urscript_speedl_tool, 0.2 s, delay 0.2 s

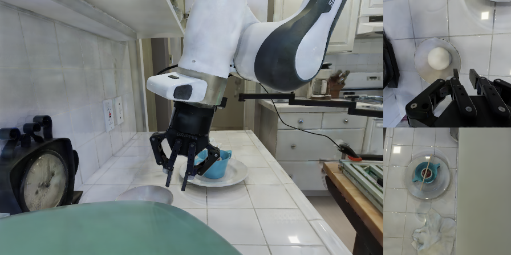R -35 214 395, -25 97 4, 96 26 -10, 28. Camera 322, -1 25 97, 100 3 0

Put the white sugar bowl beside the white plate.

speedl(in_tool([-0.003, -0.001, 0.001, 0.00, 0.00, 0.00]), a=5)
rq_move(175)
